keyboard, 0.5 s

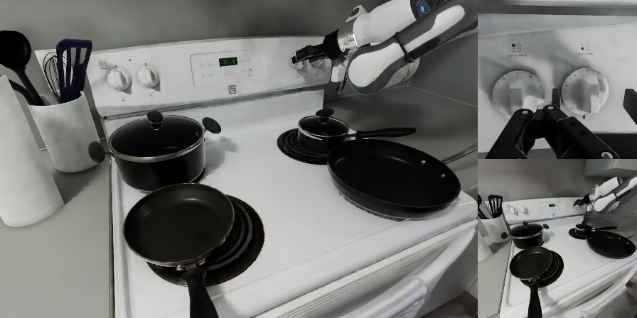R 201 186 876, -50 44 75, -85 -7 -53, 69. Camera 404, 0 54 84, 100 1 0

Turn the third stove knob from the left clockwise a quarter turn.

> w1 x67
